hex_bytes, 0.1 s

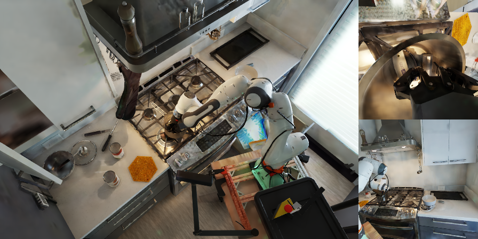R -65 1442 725, -36 91 -22, -78 -42 -46, 39. Camera 1517, 0 87 49, 100 0 0

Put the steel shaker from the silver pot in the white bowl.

8017FB8008008008008FC
